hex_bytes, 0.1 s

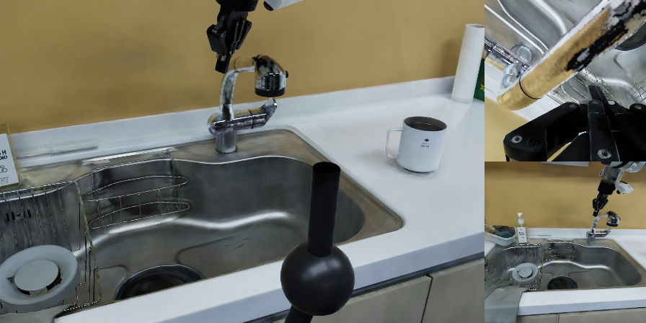R -37 223 846, -22 97 11, -46 0 -89, 0. Camera 742, 0 45 89, 100 0 0

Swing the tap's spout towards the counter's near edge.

800800800800800800FF9
